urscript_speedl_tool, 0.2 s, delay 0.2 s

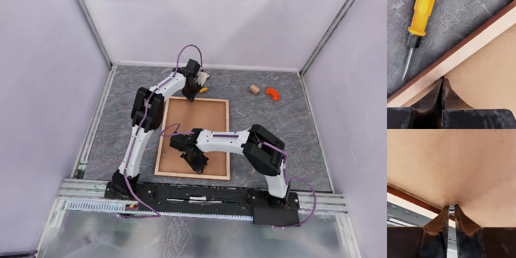R 34 886 273, 1 100 -1, 78 0 63, 7. L 2 878 658, 29 91 31, 74 -1 -67, 0. Camera 910, 1 88 48, 100 -1 0

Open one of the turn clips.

speedl(in_tool([-0.001, -0.007, 0.000, 0.02, 0.00, -1.26]), a=5) # right
rq_move(255) # right
speedl(in_tool([-0.004, 0.004, 0.001, -0.51, -0.02, 1.02]), a=5) # left
rq_move(255) # left
